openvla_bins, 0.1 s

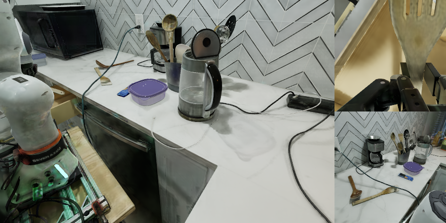R -773 -168 953, -25 66 71, 8 -72 69, 25. Camera 403, -2 -82 -57

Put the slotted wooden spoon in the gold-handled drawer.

132 135 138 133 133 123 0
